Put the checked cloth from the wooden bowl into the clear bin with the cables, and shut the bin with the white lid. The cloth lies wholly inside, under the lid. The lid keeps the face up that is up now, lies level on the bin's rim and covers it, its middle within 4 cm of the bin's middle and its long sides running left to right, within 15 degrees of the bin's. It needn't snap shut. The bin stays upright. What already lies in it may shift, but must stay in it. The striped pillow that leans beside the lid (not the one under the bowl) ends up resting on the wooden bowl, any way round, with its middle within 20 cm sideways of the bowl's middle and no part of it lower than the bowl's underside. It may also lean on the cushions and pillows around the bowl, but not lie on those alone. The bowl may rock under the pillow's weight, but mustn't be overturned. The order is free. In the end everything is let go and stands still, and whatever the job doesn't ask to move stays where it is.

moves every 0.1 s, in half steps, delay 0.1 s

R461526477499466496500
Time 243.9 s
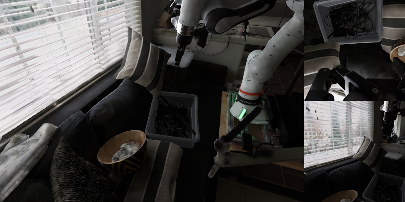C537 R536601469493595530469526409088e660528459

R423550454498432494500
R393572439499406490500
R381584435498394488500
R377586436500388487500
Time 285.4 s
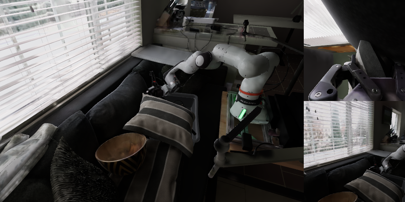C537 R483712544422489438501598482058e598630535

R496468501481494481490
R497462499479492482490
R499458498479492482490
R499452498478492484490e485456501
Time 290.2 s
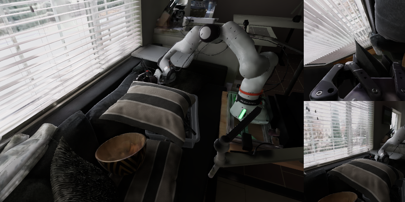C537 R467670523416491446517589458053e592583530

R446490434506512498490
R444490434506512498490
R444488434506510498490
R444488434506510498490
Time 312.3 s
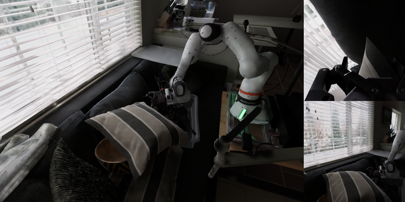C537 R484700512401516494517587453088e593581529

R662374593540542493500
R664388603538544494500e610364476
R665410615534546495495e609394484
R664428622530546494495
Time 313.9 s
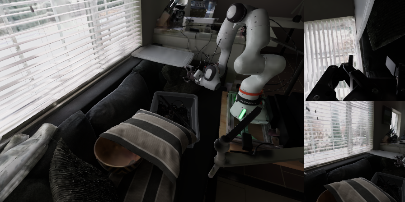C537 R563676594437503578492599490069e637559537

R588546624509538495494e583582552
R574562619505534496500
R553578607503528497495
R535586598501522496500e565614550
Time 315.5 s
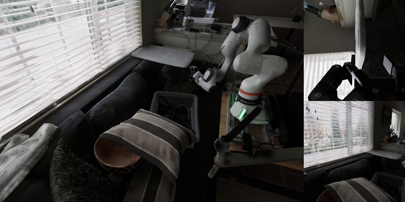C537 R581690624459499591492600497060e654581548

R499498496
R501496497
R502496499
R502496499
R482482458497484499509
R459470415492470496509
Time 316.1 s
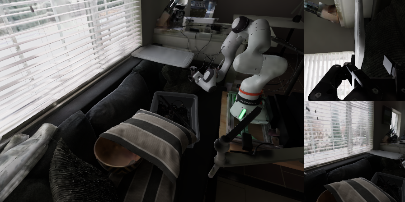C537 R580690623458500591492600497061e654580548

R445458379490458495515
R441448364487452494508e510404454
R436448359485448494513e503404453
R435452357484446497506
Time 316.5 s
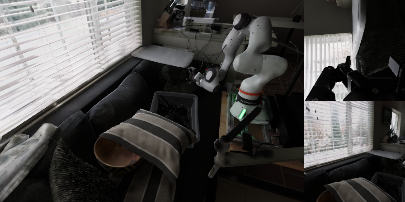C537 R570687606441504580495600492078e654574546

R427468358483444499509
R414482358484442501500
R401500362482440504500
R389514366481438506500
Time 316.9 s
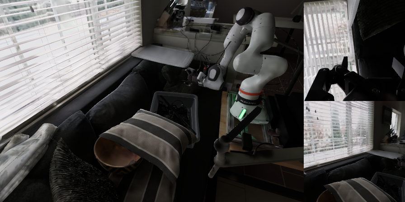C537 R559683584420509559499599485088e654567542

R378528370482436508500
R373538374480434511500
R369548382480434511500
R369558386480436511500
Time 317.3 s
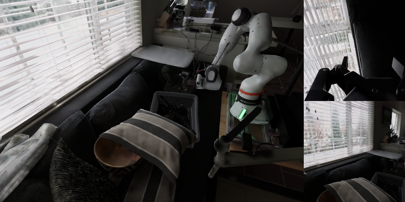C537 R542685561404508528502598478088e647568543

R369564388480436511500
R369566386480436509500e389594527
R373576393482440508500e382602521
R378584400483444506500
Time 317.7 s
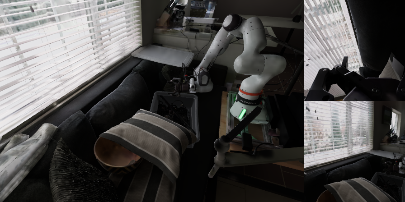C537 R524690542400503494504596472088e635579547

R390598412486452503500
R403610425488460502500
R419618443491468499500
R432622453493474498500
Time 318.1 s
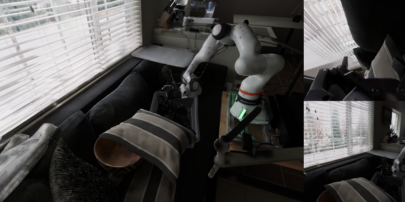C537 R509700526405499469509595469088e621592548

R441624463493480498500
R445622468495482497500
R459594480495486497500
R472564493495492497500
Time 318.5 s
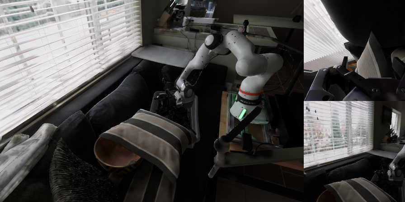C537 R502714519409498460512594469088e612606547

R482538502497494497500
R489522506
R494514506
R494512502
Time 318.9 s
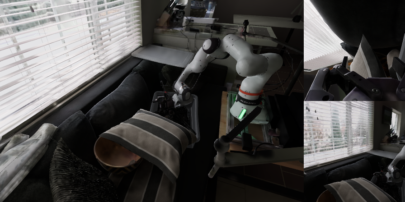C537 R499719519409498458512594469088e609612546

R495512497
R496508493
R498504494
hold
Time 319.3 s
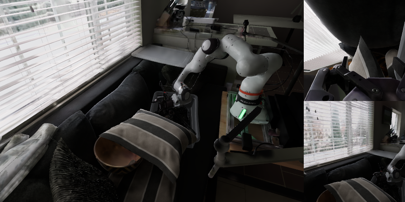C537 R499721519410500456515594468088e608612545

hold
R503498503
R501498504
R501496502
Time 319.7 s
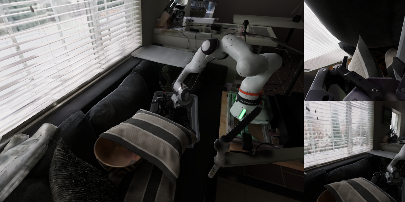C537 R499721518410499456515594468088e607613545

R501496502
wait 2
R490494489496502506500
R481490475493502511500
R472488461490502514500
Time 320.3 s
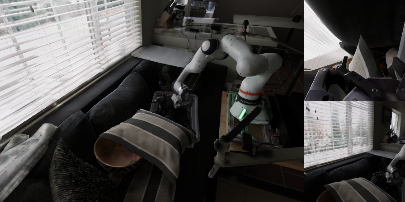C537 R498720518410498456514593467088e607614544

R464490455491500516500
R459494459494500513500
R456498462497500509500
R454498469500500506500e463518477
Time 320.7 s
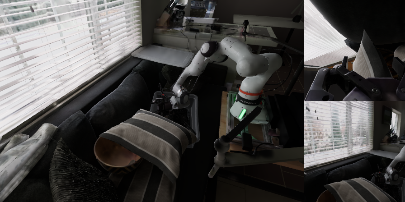C537 R494718512411489457508592461088e606618543

R453498474e458508474
R450498477
R449498479
R454500482
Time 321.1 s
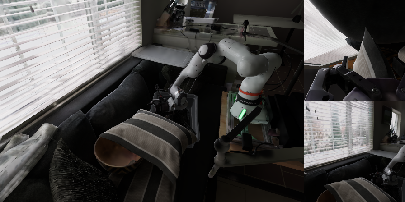C537 R489717508411487456506592461088e602620541

R458500487
R463502489
R471506495e470496480
R473508494e470496479
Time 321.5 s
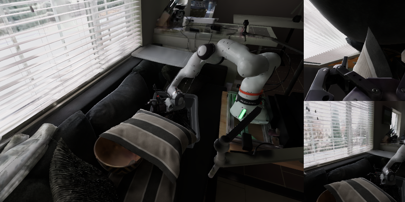C537 R484716505412486455505592461088e599620539

R474508492
R475506489
R476504491
R477504495
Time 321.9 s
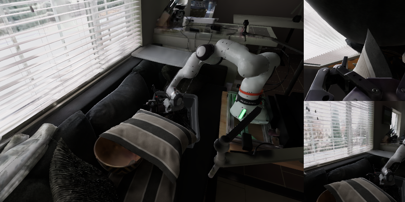C537 R481716504411486456505592461088e597620537

R482506498501502497460
R487506498501502497460e478492484
R489506499501504497460e480492486
R491506499501502497460
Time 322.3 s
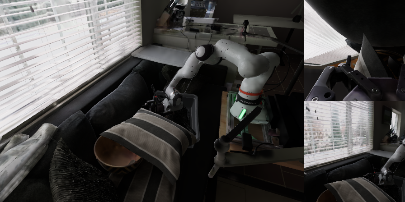C537 R480716504411486456505592461070e595620536

R491506499501502497460
R493506498503502497460
R494504500501502497460
R497500499501500497460
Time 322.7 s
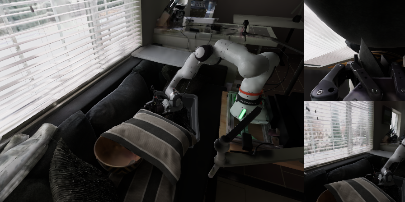C537 R479717504411486457505592461049e594620535

R499496498502500499460
R502496499502498499460
R502496499502500499460
R502496499
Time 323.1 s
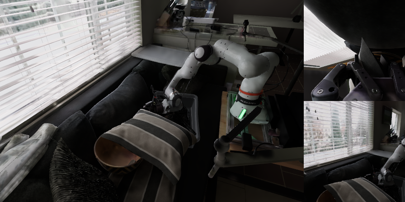C537 R479717504411487457505592462047e593620534

R502498499
R504498499
R504498499
R504498499
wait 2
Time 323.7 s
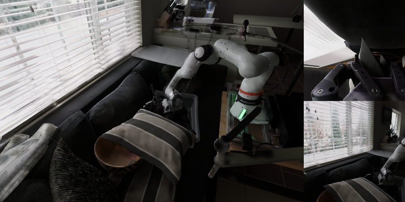C537 R479717504411487457505592462047e593619534

hold
hold
hold
hold
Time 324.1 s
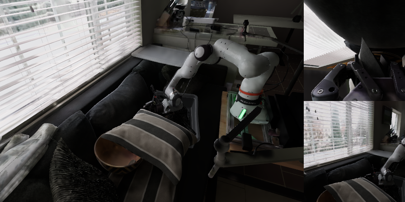C537 R479717503411487457505592462047e593619534

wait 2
R499500503498500501540
R499500503498500501540
R499500503498500501540
R498500501500500500533
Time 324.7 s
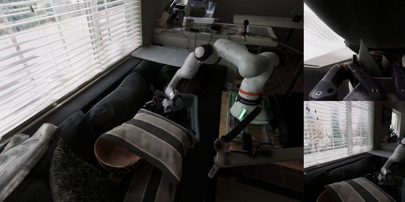C537 R479716503411487457505592462059e593619534

R498500501500500500524
R500502500499500498515
R500502500499500498506
hold
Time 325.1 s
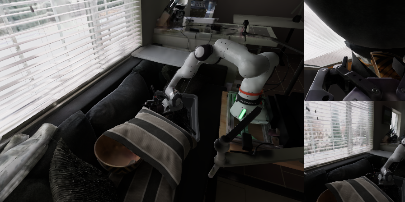C537 R479716504411487457505592462088e593619535

hold
hold
hold
hold
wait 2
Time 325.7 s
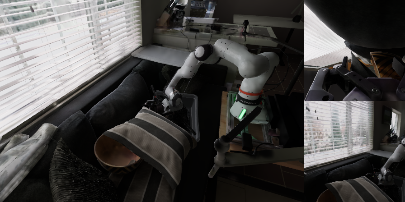C537 R479716504410488457506592462088e593619535

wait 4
R501498497501500502500
R503498497503500503500
R509494495507500508500
R513490494511502513500
R516486492514502516500
R520480491515504520500e500498500
R524478490516504522500e497498499
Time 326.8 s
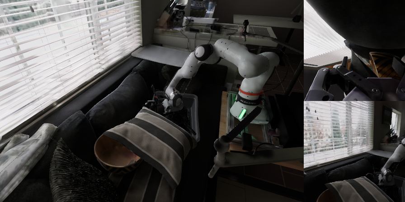C537 R480716503410487457503594465088e594619535

R526478489517504524500
R525480492518504523500
R523480494518504521500
R523480494518504521500
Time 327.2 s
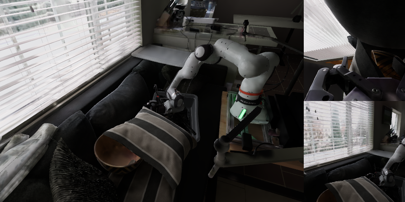C537 R482714501411482458494596472088e594619535

R523480494518504521500
R523484494515504518500
R521486495511502515500e492496494
R518488496508500512500e489496493
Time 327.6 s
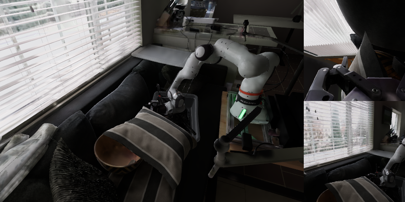C537 R484712501412479458487597478088e595619536

R511492496505500509500
R507494496504500507500
R504494494504500507500
R504496494506500506500
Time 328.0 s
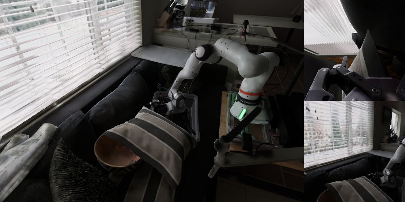C537 R485711501412477459484597479088e595618536

R503498495506500504500
R501500496
hold
hold
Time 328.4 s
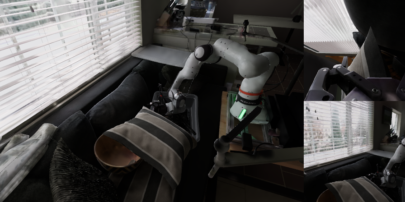C537 R486711500413476458482597482088e593618535

hold
hold
hold
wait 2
R500500500498500501460
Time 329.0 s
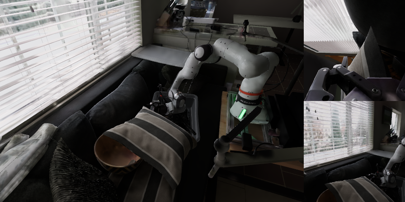C537 R486711500413476458482597482088e593618535

R498500501498500501460
R498500501498500501460
R498500501498500501460
R498500501498500501460
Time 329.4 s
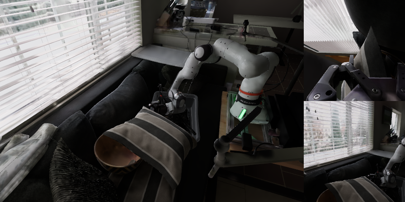C537 R486711500413476458482597482063e593618535

R499500503498500501460
R499500503498500501460
R499500503498500501460
R499500503498500501460
